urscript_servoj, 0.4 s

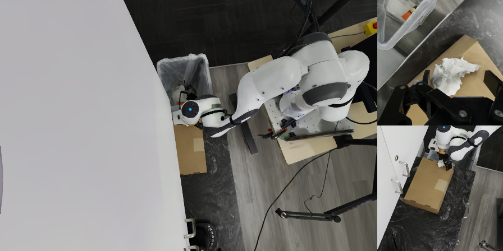R joints -27 30 16 -114 -8 142 -39, 590 -118 300, -2 4 -100, -53 84 4, 88. Camera 647 -19 1367, -3 -8 -100, -94 35 0
servoj([-0.4708, 0.5249, 0.2710, -1.9921, -0.1404, 2.4785, -0.6866])
rq_move(1)

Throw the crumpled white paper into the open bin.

servoj([-0.4443, 0.5281, 0.2438, -1.9963, -0.1855, 2.5117, -0.6455])
rq_move(0)
